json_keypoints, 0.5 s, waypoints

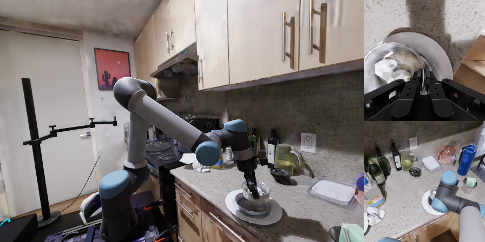R 507 -276 101, 20 -16 -97, -77 -64 -5, 5. Camera 22 -658 468, 42 90 -10, 90 -43 -6
{"arm": {"points": [483.1, -256.7, 216.6, 516.1, -268.3, 101.1, 497.0, -284.2, 100.0]}}

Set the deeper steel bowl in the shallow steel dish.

{"arm": {"points": [467.1, -249.8, 214.9, 498.4, -263.0, 99.4, 482.9, -276.0, 98.4]}}
